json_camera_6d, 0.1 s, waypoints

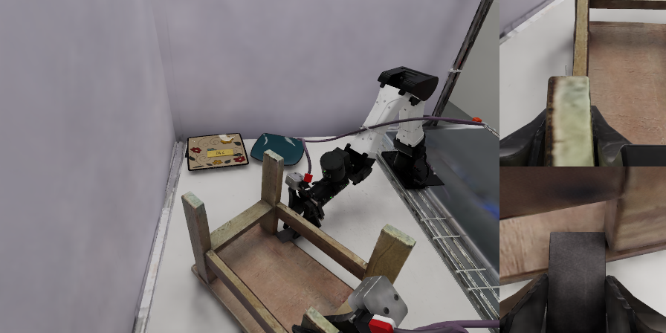R 110 167 782, -77 62 -14, -51 -48 71, 37. L 77 218 401, -67 -37 64, 74 -44 51, 19. Camera 644, 0 -79 -61
{"right": {"position": [0.110, 0.167, 0.782], "rotation": [-0.372, -0.627, -0.684, -0.512, -0.476, 0.715], "gripper": 0.037}, "left": {"position": [0.077, 0.218, 0.401], "rotation": [-0.091, -0.817, -0.569, 0.737, -0.440, 0.514], "gripper": 0.019}}

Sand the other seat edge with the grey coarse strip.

{"right": {"position": [0.108, 0.165, 0.767], "rotation": [-0.327, -0.617, -0.716, -0.544, -0.497, 0.676], "gripper": 0.000}, "left": {"position": [0.076, 0.221, 0.402], "rotation": [-0.119, -0.814, -0.569, 0.725, -0.463, 0.510], "gripper": 0.000}}
